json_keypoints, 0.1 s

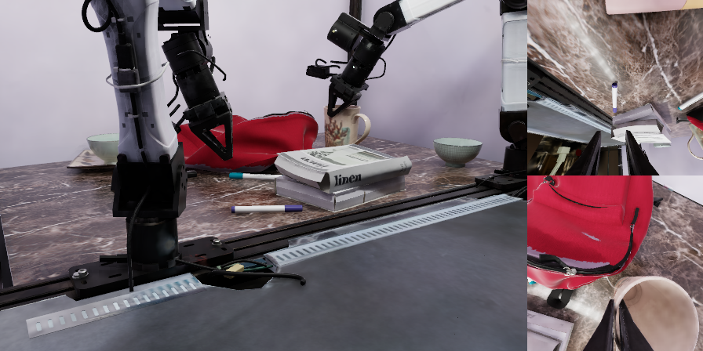R 357 -177 131, 50 19 -85, 45 -89 7, 8. L 145 223 113, -17 -33 -93, 88 -48 1, 32. Camera -552 563 269, 83 -49 -25, -51 -86 -1
{"right": {"points": [297.2, -199.1, 232.6, 350.4, -164.0, 129.9, 363.1, -189.3, 131.8]}, "left": {"points": [164.6, 262.2, 224.8, 167.6, 210.4, 113.5, 121.6, 235.3, 113.0]}}

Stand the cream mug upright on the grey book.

{"right": {"points": [277.5, -187.4, 281.1, 330.7, -154.2, 178.3, 340.4, -171.6, 179.6]}, "left": {"points": [164.6, 262.2, 224.8, 167.9, 210.2, 113.5, 121.3, 235.5, 113.0]}}
